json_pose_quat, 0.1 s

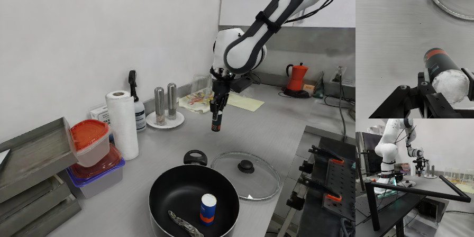R 563 6 156, 0 3 -100, -3 100 3, 41. Camera 246 656 523, 56 -68 -48, -77 -64 1
{"arm": {"position": [0.563, 0.006, 0.156], "rotation": [0.001, 0.017, -1.000, -0.013], "gripper": 0.041}}

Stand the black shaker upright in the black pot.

{"arm": {"position": [0.540, 0.039, 0.172], "rotation": [0.003, 0.010, -1.000, -0.001], "gripper": 0.001}}
